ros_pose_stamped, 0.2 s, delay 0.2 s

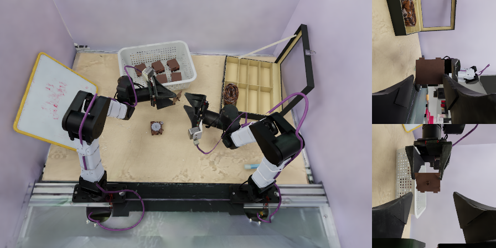R 325 -27 180, 35 94 -1, 4 -1 100, 80. L 355 29 167, 24 -97 -4, -6 -6 100, 56. Camera -186 12 975, 46 -4 -89, 0 -100 4
right_pose: {position: {x: 0.3252, y: -0.0269, z: 0.1800}, orientation: {x: 0.138, y: 0.696, z: 0.695, w: 0.111}}
right_gripper: {position: 0.0803}
left_pose: {position: {x: 0.3547, y: 0.0293, z: 0.1670}, orientation: {x: 0.719, y: 0.062, z: 0.105, w: 0.684}}
left_gripper: {position: 0.0560}

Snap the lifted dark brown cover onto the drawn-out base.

right_pose: {position: {x: 0.3142, y: -0.0129, z: 0.1373}, orientation: {x: 0.292, y: 0.705, z: 0.637, w: -0.107}}
right_gripper: {position: 0.0873}
left_pose: {position: {x: 0.3233, y: 0.0917, z: 0.1526}, orientation: {x: 0.782, y: -0.163, z: 0.273, w: 0.536}}
left_gripper: {position: 0.0149}
